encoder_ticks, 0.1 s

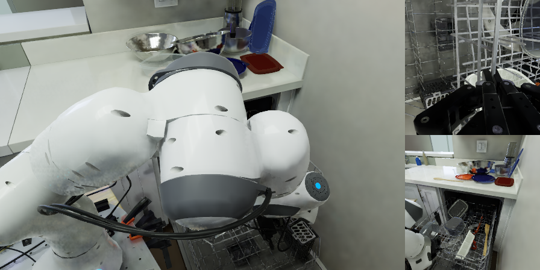R joints -58 52 35 -121 -2 159 -16, 524 -117 -233, 12 43 -90, 22 87 44, 5. Camera 50 -420 547, 45 63 -64, 81 -59 -1
1385,2637,2442,671,2028,3855,1870,5

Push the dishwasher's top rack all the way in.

1408,2673,2478,674,2055,3873,1890,0
